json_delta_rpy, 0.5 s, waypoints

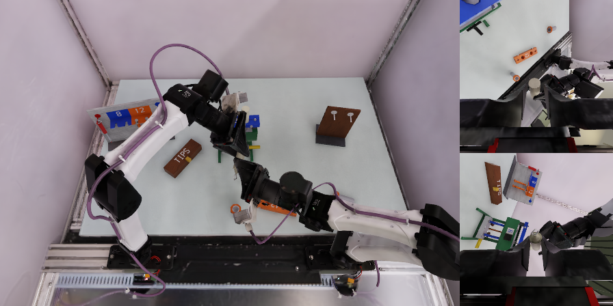R 205 6 247, 46 87 -16, -19 27 94, 24. L 241 -1 262, -2 -67 -74, -36 -69 63, 38. Camera -179 16 960, 51 2 -86, 1 -100 -1

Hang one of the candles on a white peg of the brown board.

{"right": {"position": {"x": -1.3, "y": -19.7, "z": 1.9}, "rotation": {"roll": 3.3, "pitch": 0.8, "yaw": -1.6}, "grip": 0.00}, "left": {"position": {"x": 13.6, "y": 23.4, "z": 24.7}, "rotation": {"roll": -0.2, "pitch": -13.4, "yaw": 5.1}, "grip": 0.45}}
